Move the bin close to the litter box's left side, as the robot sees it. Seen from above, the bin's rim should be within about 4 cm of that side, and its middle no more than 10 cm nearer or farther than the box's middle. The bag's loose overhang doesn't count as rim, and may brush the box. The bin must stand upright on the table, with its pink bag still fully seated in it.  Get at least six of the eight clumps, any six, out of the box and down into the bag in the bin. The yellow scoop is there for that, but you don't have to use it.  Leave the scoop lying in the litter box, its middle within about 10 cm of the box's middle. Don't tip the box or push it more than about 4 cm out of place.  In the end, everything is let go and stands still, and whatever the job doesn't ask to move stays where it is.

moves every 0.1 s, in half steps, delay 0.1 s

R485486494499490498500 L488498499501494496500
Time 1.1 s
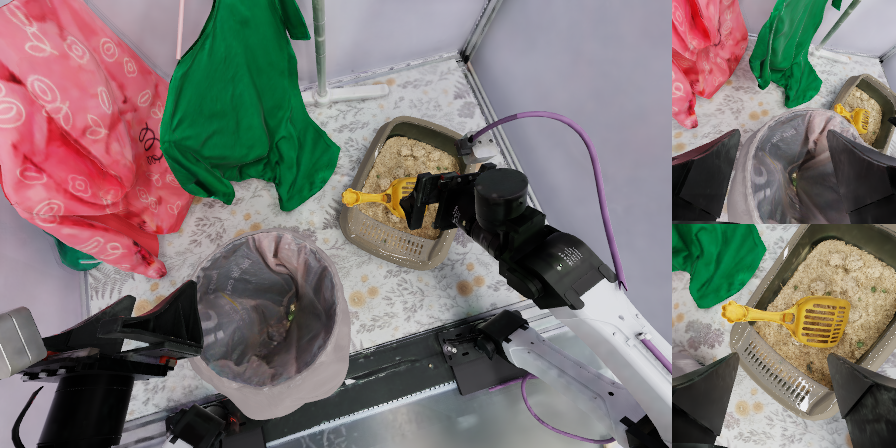C574 R542636302466558574594521527088 L448593255490529595594472518087

R471470485497482495500 L474496497502486492500
R454450478496470491500 L457494496506478487500
R437422473498460491500 L444490492507470483500
R441424472500462492500 L448490491507472483500
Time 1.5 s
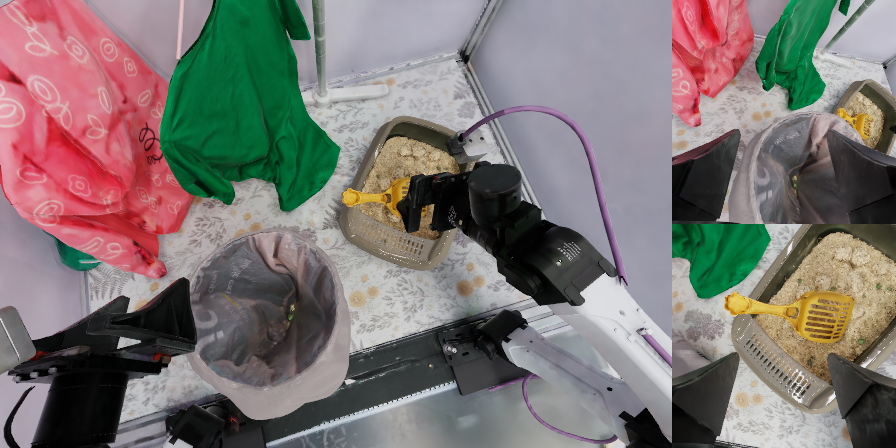C574 R539634300463561570593519533088 L444593255485529595592470524087

R444430469499462489500 L448492491507472483500
R446438463496460486500 L446492491508468481500
R451446467495464488500 L450492492507472483500
R448440464495460488500 L449490489509470482500
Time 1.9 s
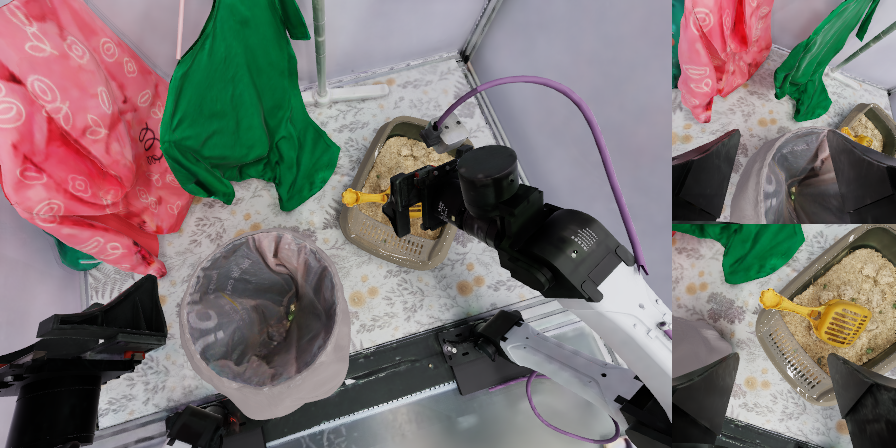C574 R529624297454564561586515549088 L436591255473528592585463536087

R449440460495458488500 L445486488510468480500
R452444463495462488500 L451486488509472482500
R445448459495460488500 L451486488509472482500
R443456452494460486500 L453482488512474481500
